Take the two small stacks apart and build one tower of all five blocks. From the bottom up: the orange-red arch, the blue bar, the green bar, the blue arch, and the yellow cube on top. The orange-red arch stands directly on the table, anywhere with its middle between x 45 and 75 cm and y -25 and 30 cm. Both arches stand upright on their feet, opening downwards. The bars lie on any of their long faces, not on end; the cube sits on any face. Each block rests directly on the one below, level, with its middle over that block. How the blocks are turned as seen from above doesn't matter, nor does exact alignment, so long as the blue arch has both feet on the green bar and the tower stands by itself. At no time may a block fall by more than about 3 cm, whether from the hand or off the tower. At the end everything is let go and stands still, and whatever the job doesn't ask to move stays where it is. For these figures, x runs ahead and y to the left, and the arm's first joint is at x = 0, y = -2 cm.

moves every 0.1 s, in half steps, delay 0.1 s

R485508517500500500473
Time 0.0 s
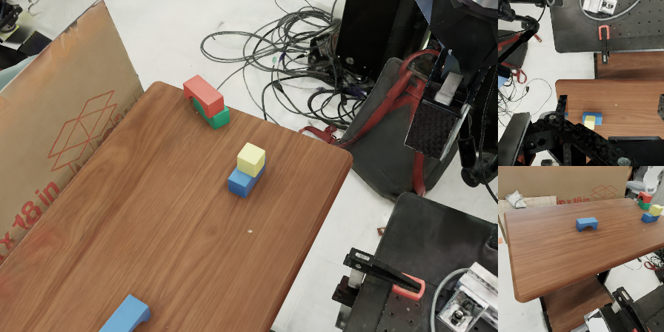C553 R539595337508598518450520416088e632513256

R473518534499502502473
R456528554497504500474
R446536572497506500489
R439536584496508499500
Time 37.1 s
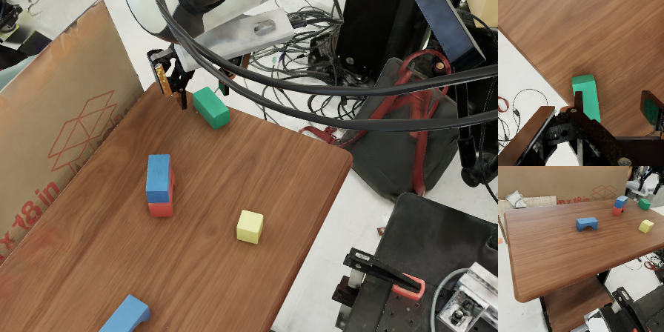C553 R482658401497600499411497454060e552533323

R506510536503482492500
R505508534503484492500
R504508528502486494500
R506510526502490494500
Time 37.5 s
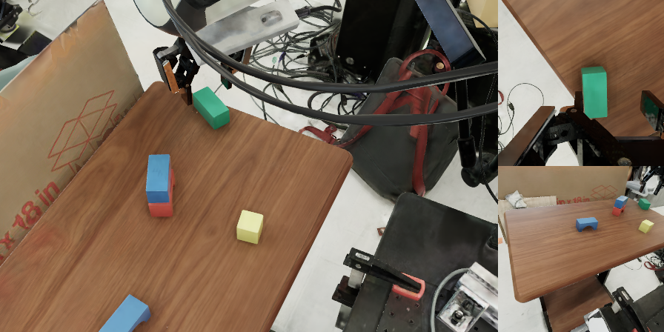C553 R483659404497600499415497447060e552535325

R506512526502494494500
R505512524503496492500
R502508521503496492500
R500506517503496492500
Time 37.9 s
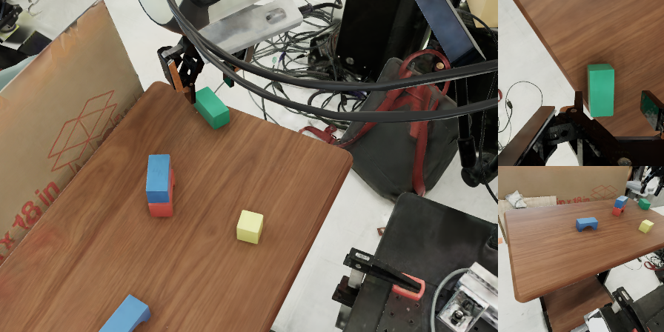C553 R484661406497600498416497446060e552536326

R499502514502496494500
R501502513502496494500
R501500513502498494500
R502500511502498494500
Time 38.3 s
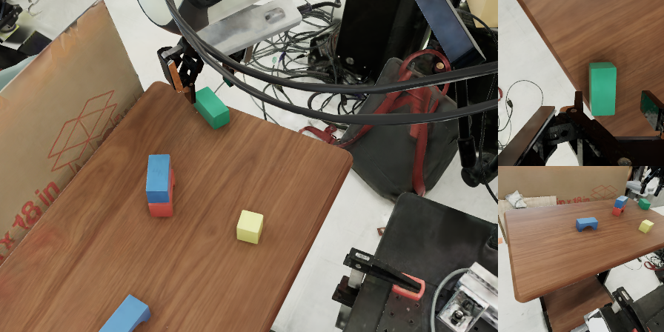C553 R484661407498600499417498445060e551537327

R501502508
R499502504
hold
hold
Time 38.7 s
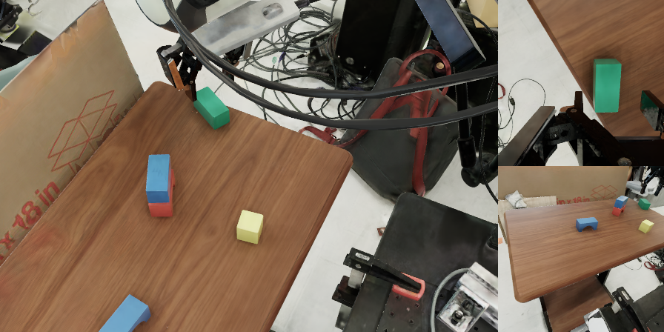C553 R484661408500600500418500443060e551538327

hold
hold
hold
hold
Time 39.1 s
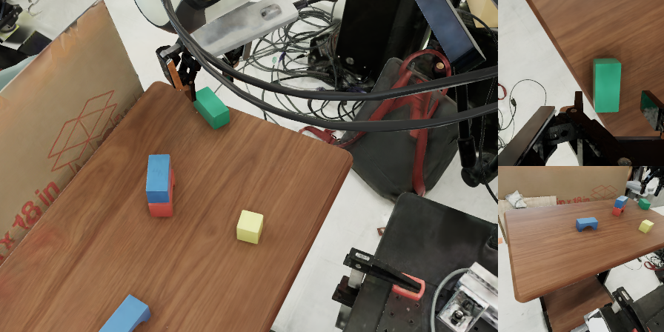C553 R484661408500600500417500444060e551538327

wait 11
R502520497
R501542496500496500500
R501560496
R500574500
R498564506
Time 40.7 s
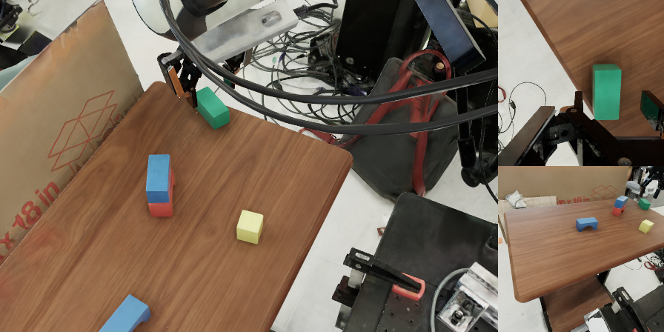C553 R484666407501600499417500444060e550539328

R499548509
R495530511
R493516513
R493510513
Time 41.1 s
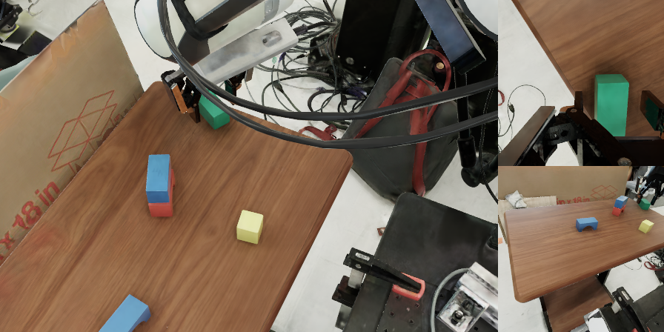C553 R485671406502600499417501444060e549542329

R493510513
R493510513
R495510511
R496510509
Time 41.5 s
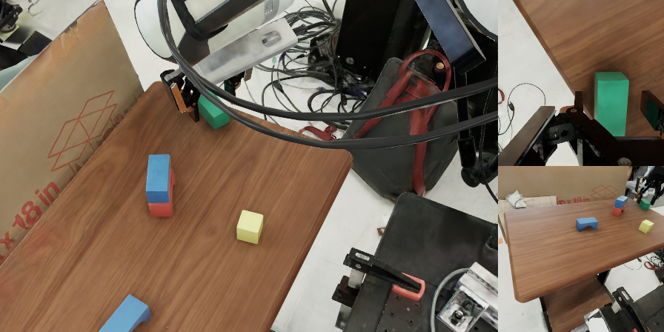C553 R484671407501600500417501444060e549542329

R496510505
R498506503499498502460
R497502500499498502460
R498498499499500502460
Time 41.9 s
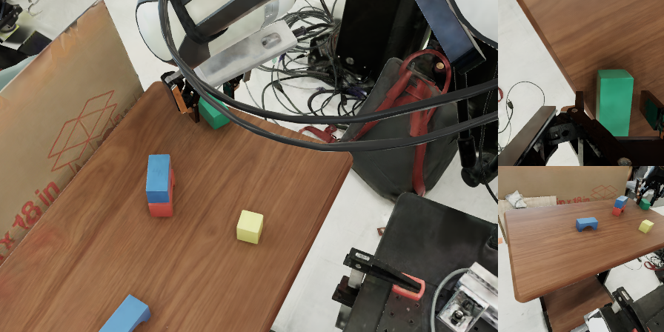C553 R484672408501600500418500443043e549543330

R498496499500500500460
R498476496500504500471
R500458493498506499472
R493426473498516499472
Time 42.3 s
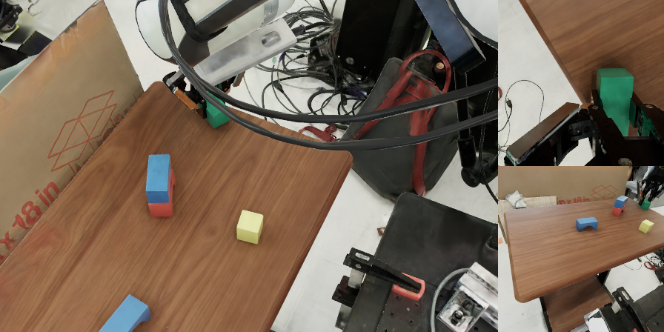C553 R483671409500600500418500443028e549542329

R488398449498528499490
R480396422498536499490
R480408402497540498490
R485426391498540496490
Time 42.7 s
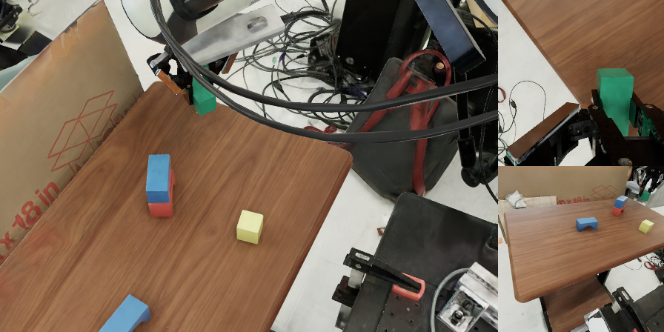C553 R477659403498600500412499453028e550537325

R491448390498542496490
R493462391498542496490
R494470392498544496490
R495476400497542498490
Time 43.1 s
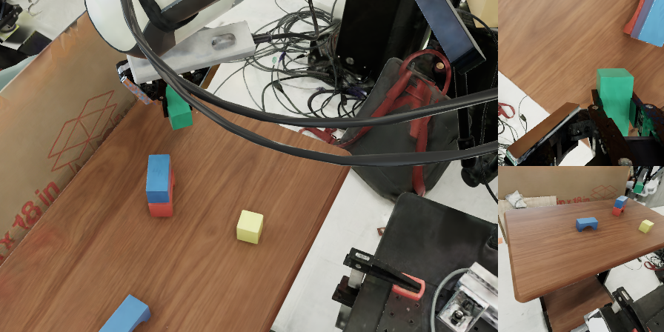C553 R472654389500600500405500470028e549531317

R497478412498540499490
R501482424498536499490
R504484436500530500490
R506486447500528500490
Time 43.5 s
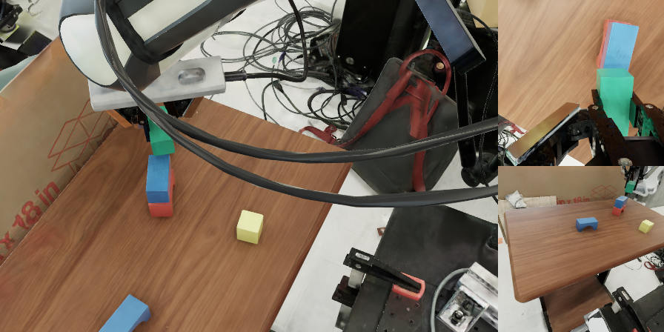C553 R469653378501600499401501484028e549528312

R507488456499524502490
R510490463499522502490
R509490467499520502490
R511488471499518502490
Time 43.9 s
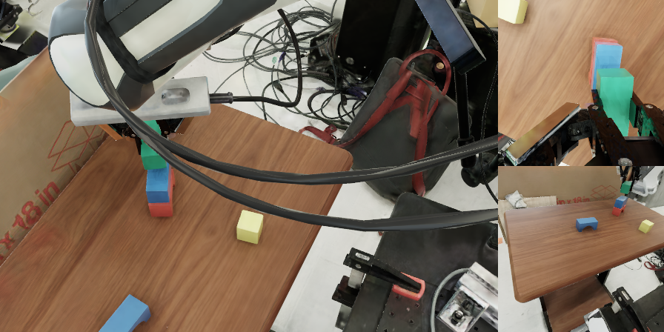C553 R467653374501600499400501491028e548527310

R508490471499516502490
R508492471499512502490
R510494473500510503490
R512492477502510501490
